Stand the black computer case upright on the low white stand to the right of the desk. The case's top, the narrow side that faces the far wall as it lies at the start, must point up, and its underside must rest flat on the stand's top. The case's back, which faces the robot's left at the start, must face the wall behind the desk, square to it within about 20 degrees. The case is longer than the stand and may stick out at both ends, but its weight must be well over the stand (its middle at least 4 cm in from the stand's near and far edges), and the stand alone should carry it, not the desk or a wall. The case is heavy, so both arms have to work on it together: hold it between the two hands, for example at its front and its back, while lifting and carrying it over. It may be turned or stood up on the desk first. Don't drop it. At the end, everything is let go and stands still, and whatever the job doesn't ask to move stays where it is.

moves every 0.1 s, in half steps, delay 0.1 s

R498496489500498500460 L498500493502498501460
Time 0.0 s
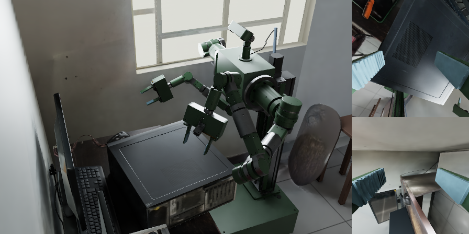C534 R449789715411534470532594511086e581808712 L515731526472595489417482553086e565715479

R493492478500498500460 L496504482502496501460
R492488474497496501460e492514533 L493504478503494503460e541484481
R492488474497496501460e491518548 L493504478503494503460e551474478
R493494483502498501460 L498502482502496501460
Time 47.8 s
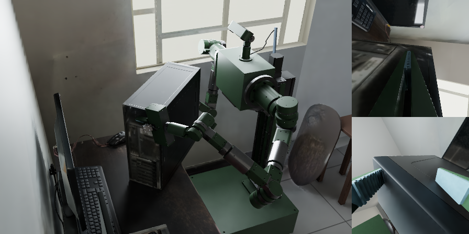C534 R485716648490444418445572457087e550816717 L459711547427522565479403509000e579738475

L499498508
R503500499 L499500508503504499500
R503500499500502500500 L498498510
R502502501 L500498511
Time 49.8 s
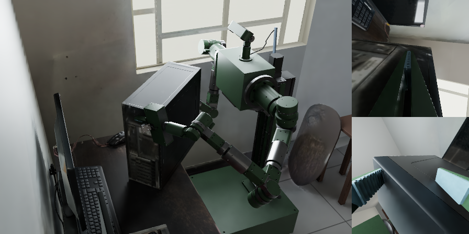C534 R486716648489444418444571458087e552816717 L458711549428522566479403509000e577738475

R498508523 L496498492
R501512526 L495498490
R503512527 L495500490
R501508520 L496500492
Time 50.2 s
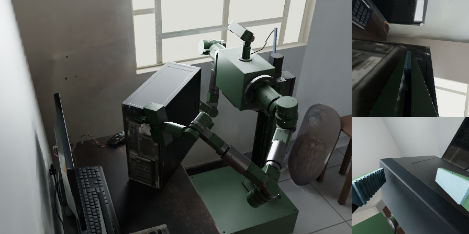C534 R486717653490444418445572458087e553816720 L458710548429521567479403508000e576738476

R505512517 L496500492500502500540
R508516520 L495500492500502500540
R507518522 L495500490500500500540
R507518522 L497500490500500500540
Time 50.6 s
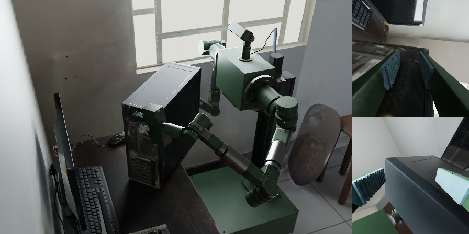C534 R487720657490444418445572458087e556817723 L457710547430521568479403508040e576738476

R507516517 L496500492500500500537
R507520511499500497500 L496500492497500501519
R507524509499500496500 L498498493
R507526509498498493500 L499496491497500503500
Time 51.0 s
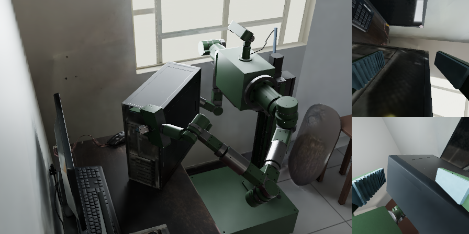C534 R488724660489444418445572458087e562817726 L456710545429521568480403509085e576738476

R507526509498498493500 L497498490
R508528507498498493500 L497498490497500501500
R506520506 L498498493
R507520505499498491500 L501498496497500503500
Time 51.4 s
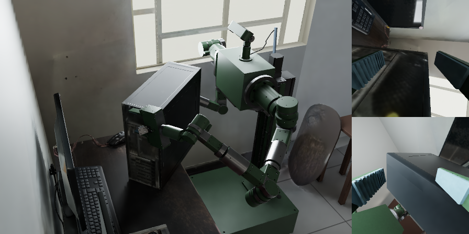C534 R490729662488443419449574456087e569816727 L456710543429522567481402511085e575738476

R508524503498496487500 L501498496496498505500
R509526503497496486500 L501496496496498505500
R509526503496496488500e545486493 L503496497495500502500
R510526502496496488500 L504496495495500502500
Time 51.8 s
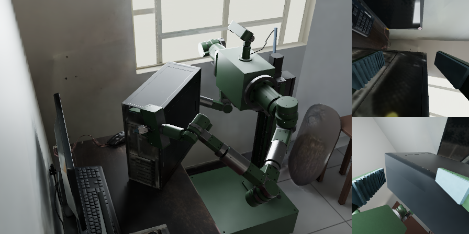C534 R492734663485443419456577454087e576814728 L456709542428521566483402513085e576738476

R508522501498498489500 L501498496497500503500
R508522503498498489500 L501498496496500505500
R508526501497496486500 L503496497494500504500
R511528500495496483500 L505496498494498504500
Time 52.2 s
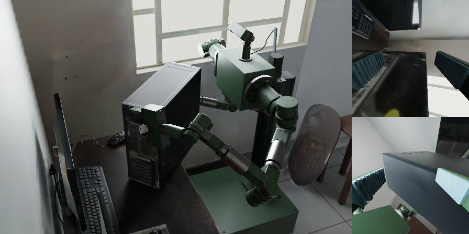C534 R493739663481443420464580451087e584811727 L456708542428522566486402517085e576738476

R510526502495496483500 L505496498494498504500
R508522501497496486500e527490514 L503496497496500505500
R509524499497496486500e526490518 L503496497496500505500
R509528499497494486500 L504498499494500504500
